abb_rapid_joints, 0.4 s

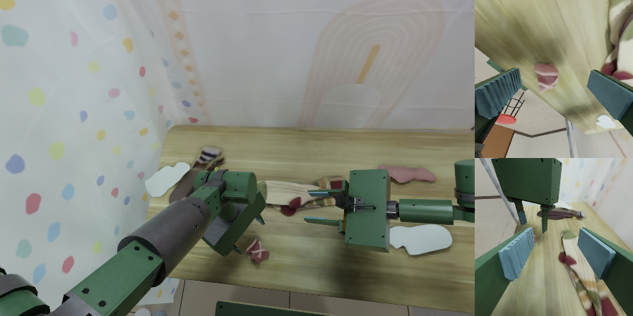R joints 44 93 -73 -103 86 -47 37, 410 -60 186, 11 88 -47, 99 -12 0, 55. L joints 129 -114 -104 -93 149 47 -60, 353 88 88, -9 -20 -98, 83 -55 3, 86. Camera 221 16 817, 42 15 -89, 11 -99 -12
T_ROB_R: MoveAbsJ [44.4,93.0,-72.8,-102.9,86.1,-47.0,36.9], vmax, fine, tool0;
T_ROB_R: g_MoveTo 55.4;
T_ROB_L: MoveAbsJ [129.0,-114.1,-103.6,-93.4,149.2,46.8,-60.3], vmax, fine, tool0;
T_ROB_L: g_MoveTo 85.7;

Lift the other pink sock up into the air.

T_ROB_R: g_MoveTo 54.6;
T_ROB_L: MoveAbsJ [126.1,-113.9,-106.0,-98.3,146.7,40.5,-63.5], vmax, fine, tool0;
T_ROB_L: g_MoveTo 86.0;
